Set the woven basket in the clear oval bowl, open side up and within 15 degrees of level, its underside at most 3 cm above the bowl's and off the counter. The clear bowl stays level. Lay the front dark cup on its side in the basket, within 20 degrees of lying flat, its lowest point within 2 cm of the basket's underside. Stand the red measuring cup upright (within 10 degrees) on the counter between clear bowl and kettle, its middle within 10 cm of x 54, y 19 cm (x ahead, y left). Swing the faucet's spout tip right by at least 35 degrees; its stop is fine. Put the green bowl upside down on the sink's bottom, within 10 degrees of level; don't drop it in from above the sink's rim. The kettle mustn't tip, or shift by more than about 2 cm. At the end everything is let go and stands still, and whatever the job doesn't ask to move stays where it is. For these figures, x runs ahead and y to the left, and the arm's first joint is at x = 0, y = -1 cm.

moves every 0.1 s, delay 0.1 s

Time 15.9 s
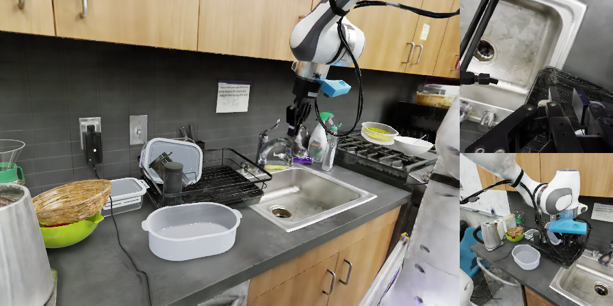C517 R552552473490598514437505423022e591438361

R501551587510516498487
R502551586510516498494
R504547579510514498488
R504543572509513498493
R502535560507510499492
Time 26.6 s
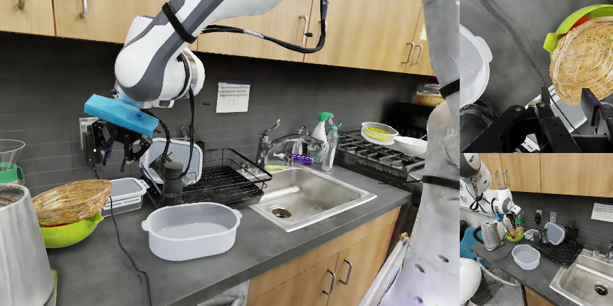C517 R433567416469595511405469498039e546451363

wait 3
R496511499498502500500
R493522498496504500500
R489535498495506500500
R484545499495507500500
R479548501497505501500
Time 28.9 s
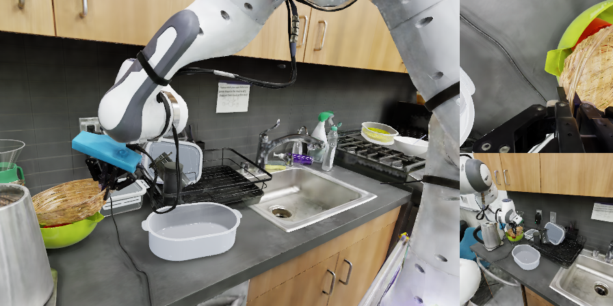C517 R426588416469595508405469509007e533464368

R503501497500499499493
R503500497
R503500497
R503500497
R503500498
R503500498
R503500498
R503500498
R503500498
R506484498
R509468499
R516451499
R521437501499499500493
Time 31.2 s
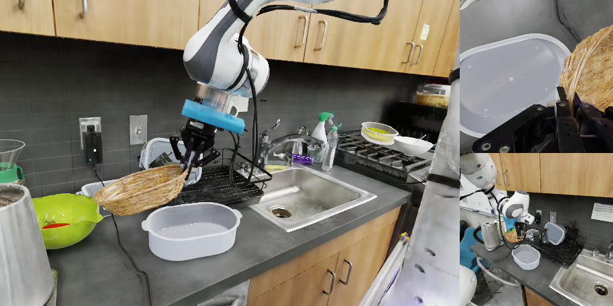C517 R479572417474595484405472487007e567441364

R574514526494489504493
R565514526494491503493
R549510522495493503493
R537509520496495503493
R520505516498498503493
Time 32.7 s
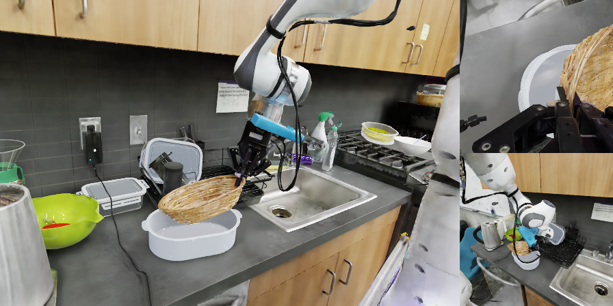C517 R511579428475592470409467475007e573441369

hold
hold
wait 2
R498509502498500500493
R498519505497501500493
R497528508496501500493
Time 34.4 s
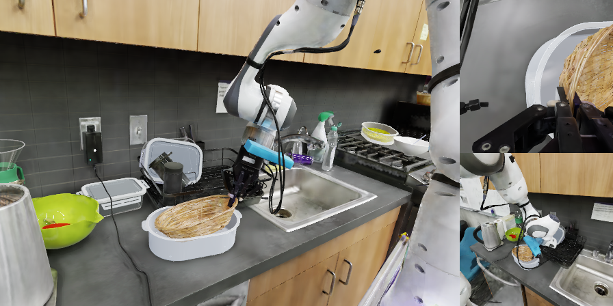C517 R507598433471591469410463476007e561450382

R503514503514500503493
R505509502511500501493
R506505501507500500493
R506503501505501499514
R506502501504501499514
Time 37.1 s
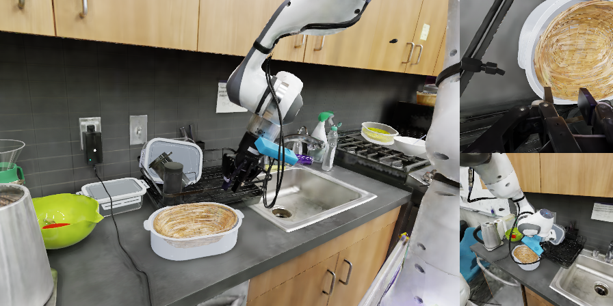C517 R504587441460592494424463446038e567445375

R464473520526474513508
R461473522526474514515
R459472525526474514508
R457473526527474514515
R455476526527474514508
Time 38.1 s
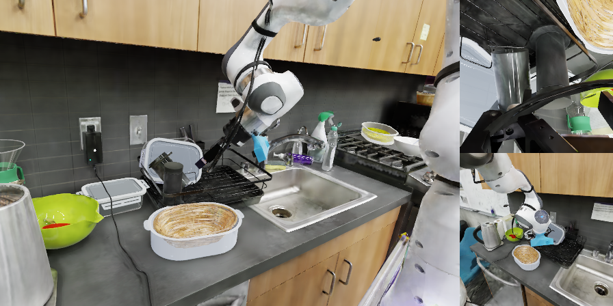C517 R482574451433573512481499402075e566445376

R477494511505494506500
R482495508502497505500
R484494506501498504500
R484494506500498504500
R485494506500499504500
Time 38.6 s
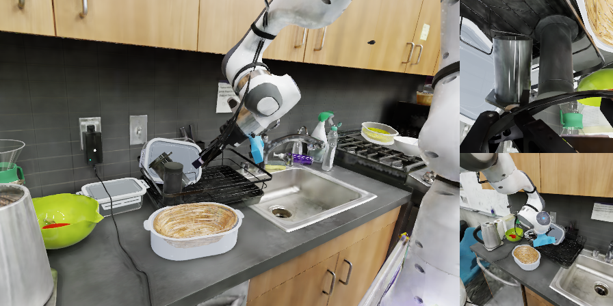C517 R479573453430571512488504401076e565447378

R488496506500499503500
R492499504
R496500502
hold
hold
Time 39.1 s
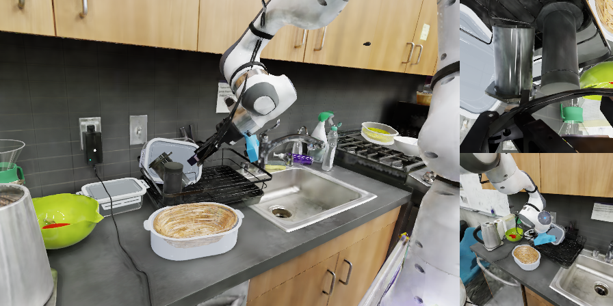C517 R475572455428568511489504401076e564448380

hold
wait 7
R494508499499500501500
R487518499
R479527501498500501500
R473535503
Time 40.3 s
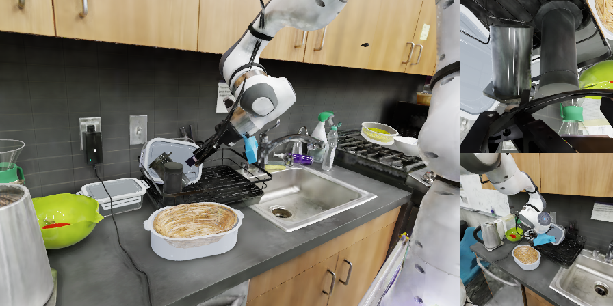C517 R474573454427568511488503401076e563449381

R469537506
R467537507
R470533508
R474529508
R483521507
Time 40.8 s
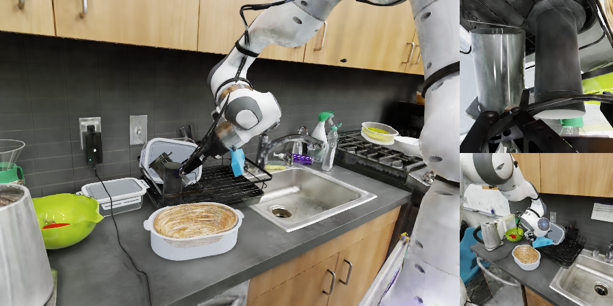C517 R464583454426566508489501401076e557455388

R490515507501501497500
R495510506501501497500
R497507505501501497500
R498507503501501497492
R499507503501501497492
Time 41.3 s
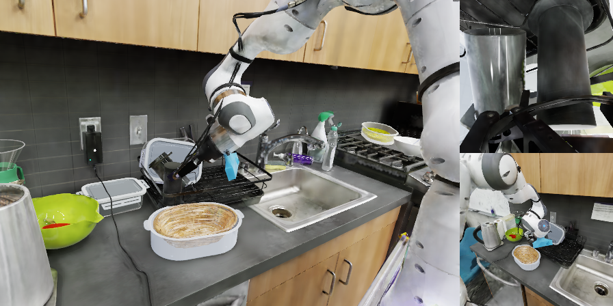C517 R461586455425566508489500401076e554459390

R499507502501501497460
R499506501500501498460
R499504501500501498460
R501502501500501499460
R501503501500501499460
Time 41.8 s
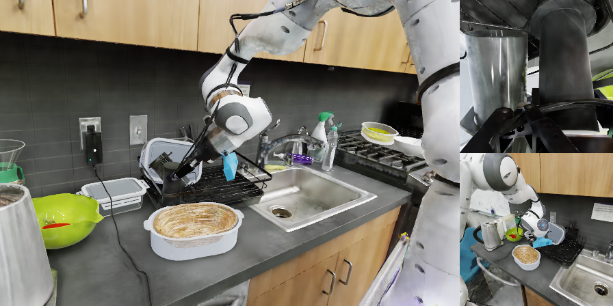C517 R460587456427567509489502401058e553460390

R502503501499501500460
R502503500
R502503500
R502503500
R502503500
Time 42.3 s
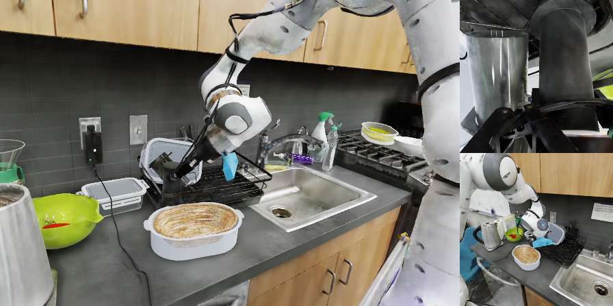C517 R460587456427568510488501401058e553459390

R502502500
R502502500
R501502500
R501502500
R501502500
R504497497
R506491494
R506482494
R507474493
R507464492
R505454490
R503443488
R502437485
R503429484
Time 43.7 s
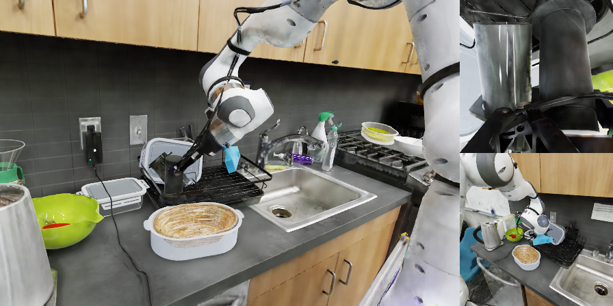C517 R461580457427568510487501401058e555456387

R504424484
R508435479500495494490
R513447473498493488490
R517468465496490480490
R515480467496491483490
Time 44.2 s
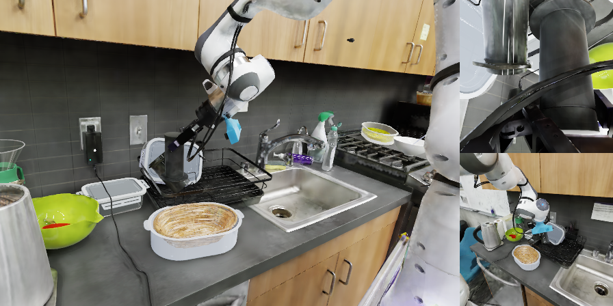C517 R462562454432573506492501400058e561448378

R517491462494489479490
R521500458493487474490
R524504457494486468490
R523507458498487465490
R520508462502488465490
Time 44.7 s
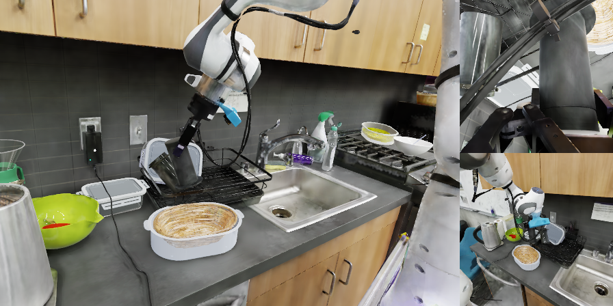C517 R467565443461592494507496400058e561446373

R517512467506489465490
R515517472509490464490
R513523478513490464490
R512526482516491464490
R511527486518491464490
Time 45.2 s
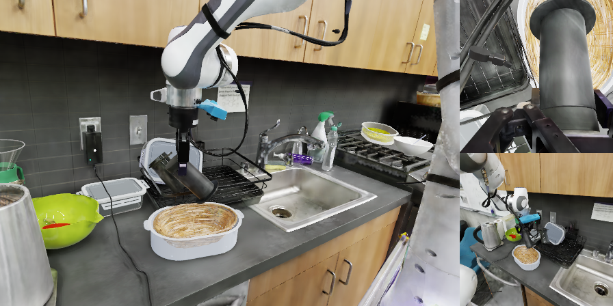C517 R473575430506600502522501402058e554449370

R510526488520491465490
R508521492519492468490
R507516495518494471490
R506509499516495476490
R505504502514496480490
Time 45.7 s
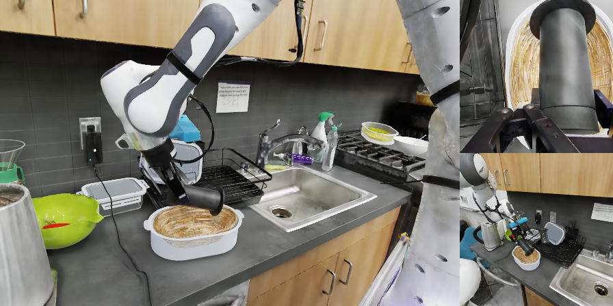C517 R476588422542587526537510407058e538459367

R504496505510498487490
R503489507507500492490
R503484508504501496490
R504481507503502497490
R504481506503502497490
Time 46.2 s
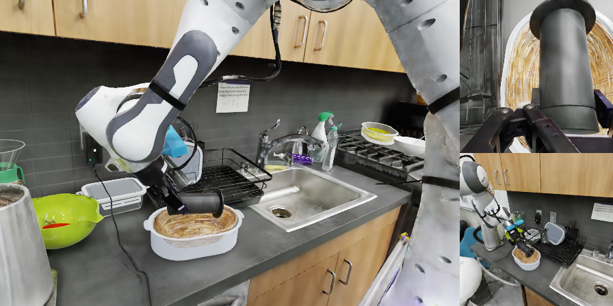C517 R476593422551579534541513410058e530466365

R505482503502501497490
R504485502
R503489499
R503493498
R502496497
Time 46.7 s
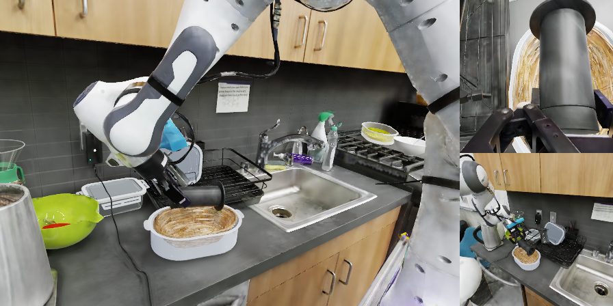C517 R476589424554577536541514410058e530465365

R502499497
R502501498
R503501499
R503501500
R502501500
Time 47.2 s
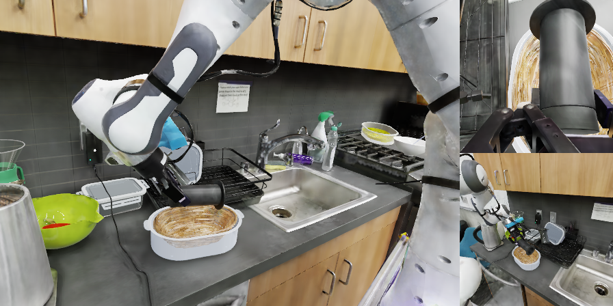C517 R476588423554576536541513410058e531465364

hold
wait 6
R500514501
R500527501
R500539501
R499547501
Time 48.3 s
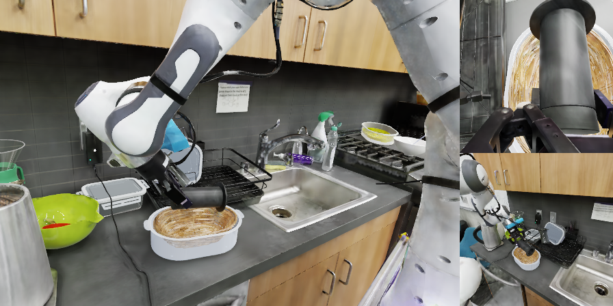C517 R478590423554577535540513410058e531465365

R497546502
R496541503
R494533504
R492527505
R491519505
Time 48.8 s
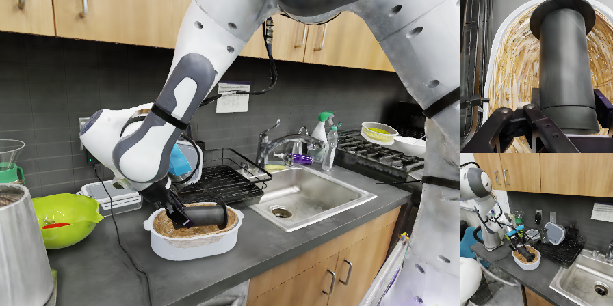C517 R480604422554577535541513410058e527470366

R491514505
R492510505501500501515
R492509505501500501515
R492508505501500501515
R493508505500500500509
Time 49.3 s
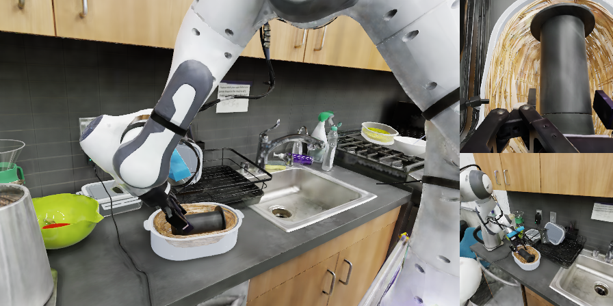C517 R479606422554577535541513410069e525472367

R494508504
R496507503
R498505502
R499502500
hold
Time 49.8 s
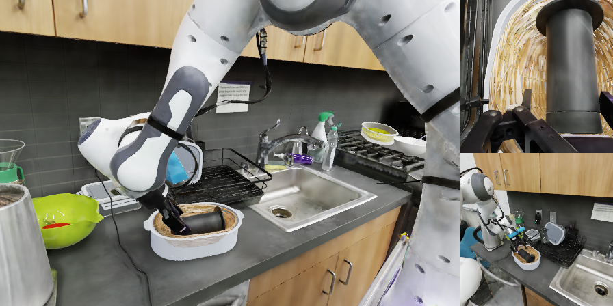C517 R477608423553577536540514410073e524475367

R500498499
R501497499
R501498499
R502498499
R502498499
R502498499
R502498499
R502498499
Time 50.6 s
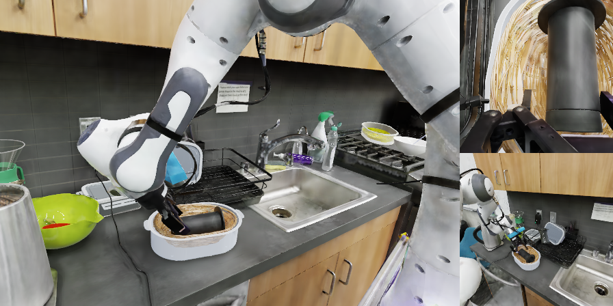C517 R477608423553577536541514410073e524475367

R497485495
R491472491
R482459487499501502500
R475451483498501504500
R461455478495504511492
R450462474492506517492
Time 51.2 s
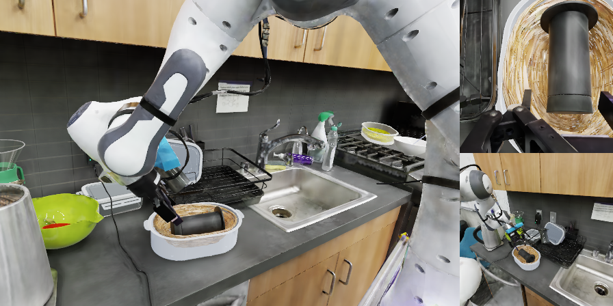C517 R471599420551579534540514409073e526471367

R437475479488508524485
R427486486485509530492
R420497499484510533484
R417503509484511534491
R416508515484511534484
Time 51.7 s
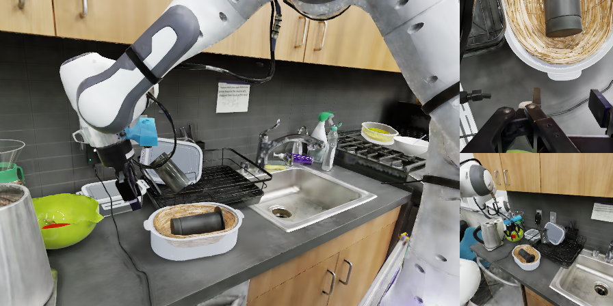C517 R445589413524596515526509404051e530468370

R414514518485510534492
R420517518486509530488
R426518517487508527495
R437516513490507522492
R445514511492506519500
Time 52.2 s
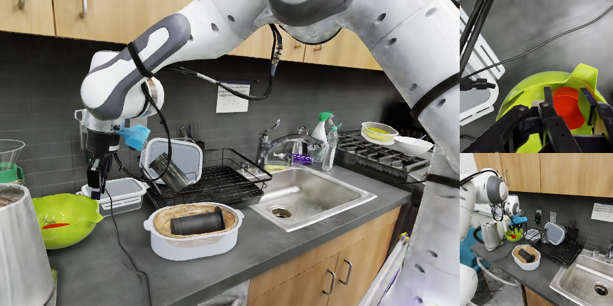C517 R419590420486599495512497401034e530475381

R461511506495504513500
R474509502497502508500
R484508500499501504500
R489507499
R491507498
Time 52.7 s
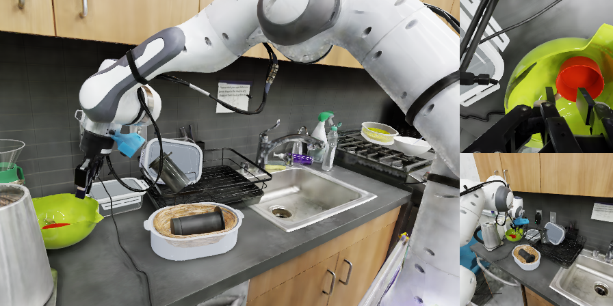C517 R409591422473596490509493401030e528483385

R492507498
R494507499
R496506499
R497503499
R498501499
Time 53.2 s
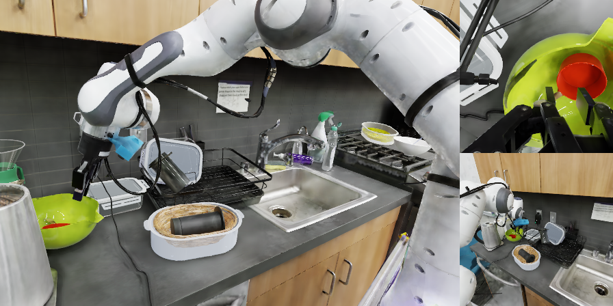C517 R407593422472595490508492401030e527484386

hold
hold
R502499502
R502500502
R503500502
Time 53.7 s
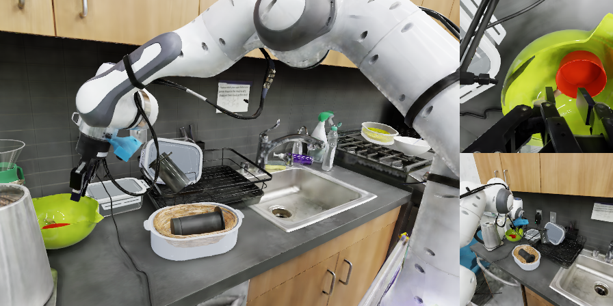C517 R407593421471595490509492401030e527485385

R502500501
hold
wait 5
R496510497
R492521495
R486534492
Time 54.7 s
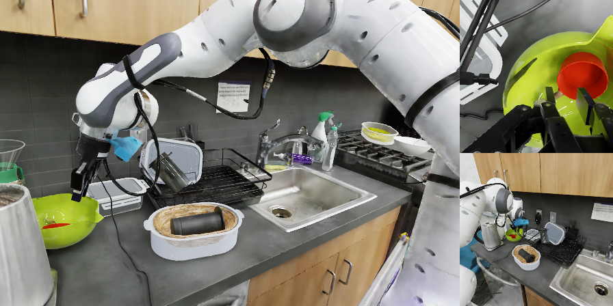C517 R407594421472596491509493401030e526486385

R481544492
R478548494
R478548497
R480541501
R482534503
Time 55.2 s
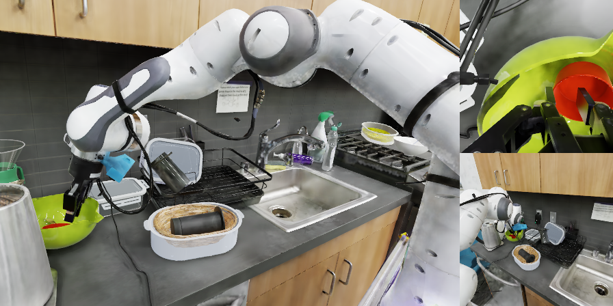C517 R403608417473596490510492401030e522495384

R486522505
R489513506
R492506506501502501493
R494504505501501501493
R496503504501501500488
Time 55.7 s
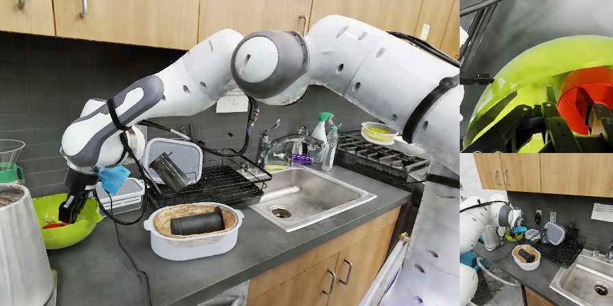C517 R400614417472596490510492401026e519504384

R497504504501501500494
R498505503501501500478
R499504502500501500483
R499503501500501500486
R501503500500501500493
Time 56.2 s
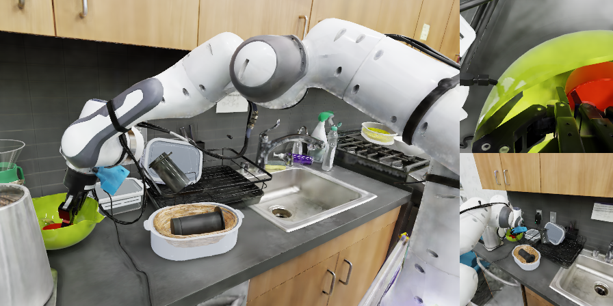C517 R399614418471595491509493401007e519505384

R503505498500500499495
R503505498499500499495
R503505498499500499495
R503505498
R503505498
R503505498
R503505498
R503505498
R503505498
R503505498
R503505498
R504488498
R505471497
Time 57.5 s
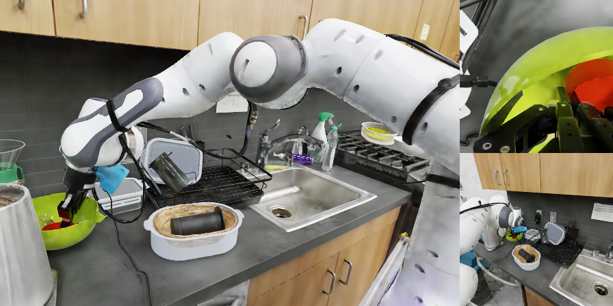C517 R398614418471595491508493401006e519504384

R507450497
R509430497
R520423489499496499495
R533425481499492498495
R557444465500484498495
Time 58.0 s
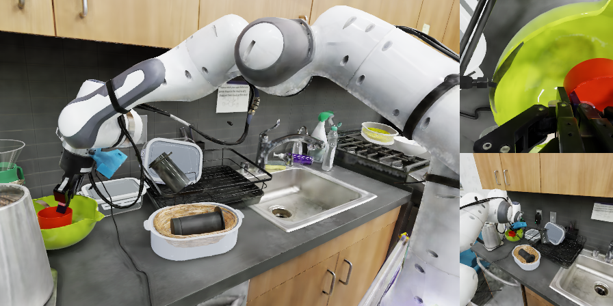C517 R397600419469595492509495401005e521496383

R576463452502476498495
R590477443503471499495
R597484440505469501495
R597495444505470501495
R595504450506471502495
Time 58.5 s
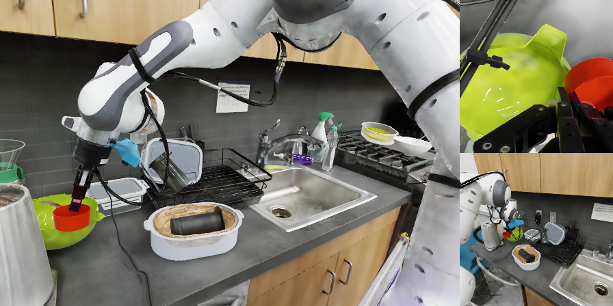C517 R415592402473595485537496407005e532475384

R582521465505477501495
R569536478505482501495
R550539489504488501495
R533537495503492502495
R519529499502495502495
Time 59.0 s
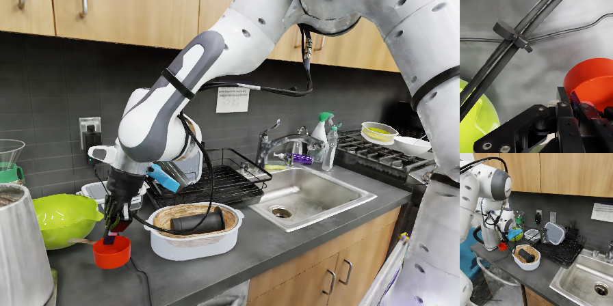C517 R438605391477596482558499419005e539468385

R510524502502497502495
R506517504502498502495
R504512505502498502495
R502504506502498502495
R501498506
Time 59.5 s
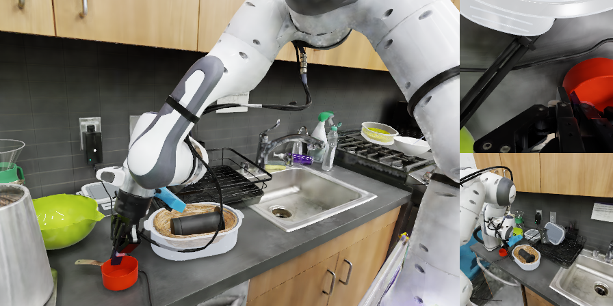C517 R442616389477595482560499420005e537473388

R502497506
R502497506
R502497506
R502497506
R503497505
R503497503
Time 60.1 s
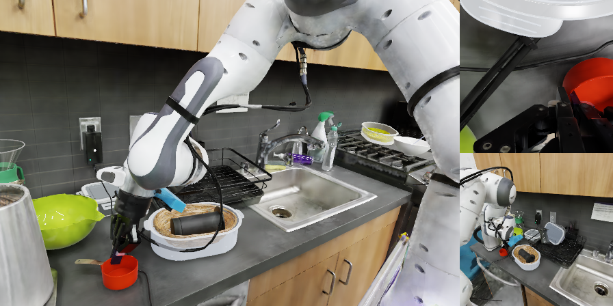C517 R441616390476595482561501421005e537473389

R503497501
R503497500
R503497499
R503497499
R503497499
R503497499
R503497499
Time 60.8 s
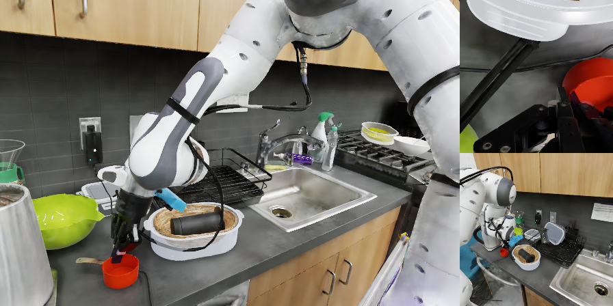C517 R442616391475595483562502421005e537473389

R502498500
R501498500
hold
hold
hold
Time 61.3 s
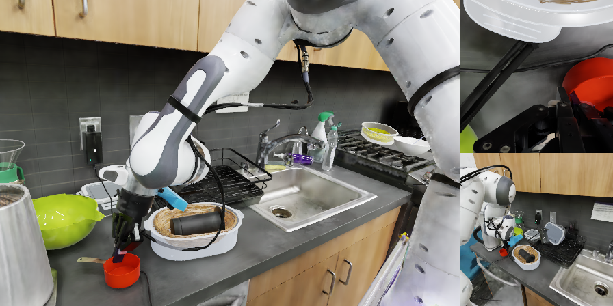C517 R442615391476595483561502421005e537472388

hold
hold
R499500500500500500521
R499500500500500500521
R499500500500500500521
R499500500500500500510
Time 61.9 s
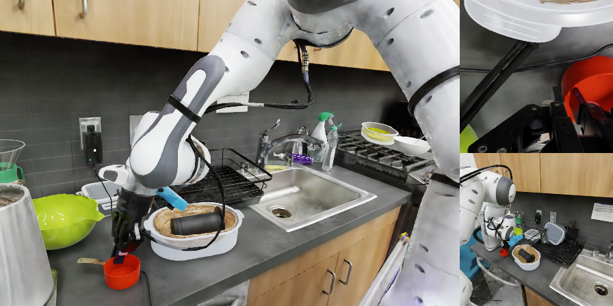C517 R442615391476595483561502421021e537472388

hold
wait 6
R502489502
R505479504
R508465505
R513455504
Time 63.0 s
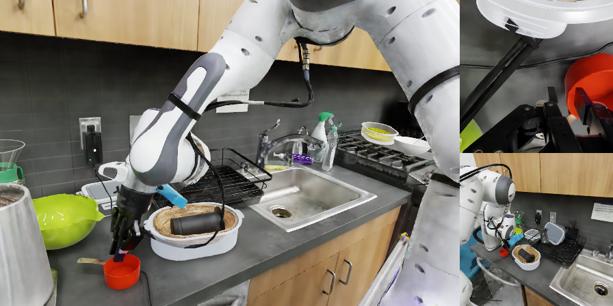C517 R441612392474595484561503421026e538470388

R516451502498500498507
R517451500498499498507
R516458498498499498509
R515466496
R513479495
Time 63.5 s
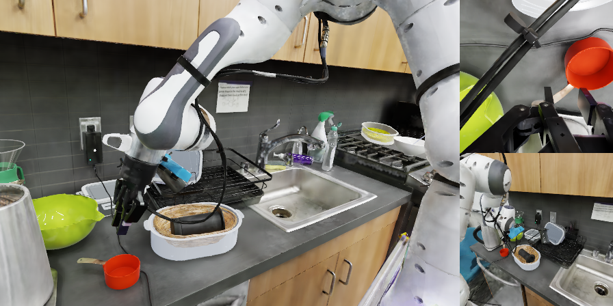C517 R443596395473595484560504420035e546461385

R511490495
R509497495
R508500495
R506500496
R506500496
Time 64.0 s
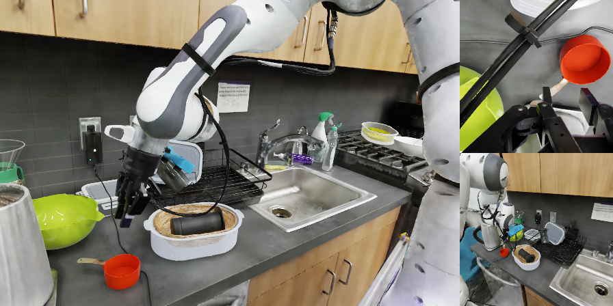C517 R445592394474595484561503421036e549458383

R504499497
R503499498
R502499499
hold
hold
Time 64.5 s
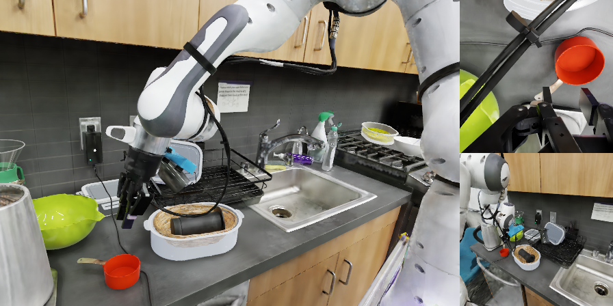C517 R446592394475595482561501421036e550457384

R500500500e499500498
R499500501e498500499
R497501501498500501500e497501499
R496502502496500502500e496503500
R494502503495500503500e494504501
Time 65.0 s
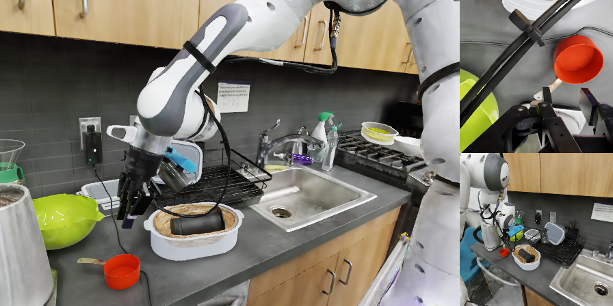C517 R446592393475595481561500421036e550457383

R491503504494499504500e493506501
R488504506493499505500e491508502
R484505506493499506500e489510503
R480506506492500508500e487512504
R477507506492500510500e485514505
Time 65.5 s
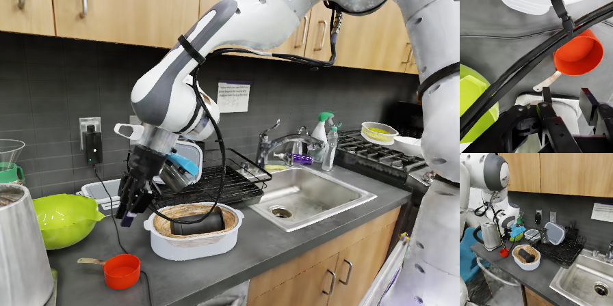C517 R445591393469591472561497421036e549458383

R475508506492500511500e483516506
R473509507493501513500e482518506
R471509509494501514500e482519507
R469508510495502515500e482519507
R469508512496502515500e482519507
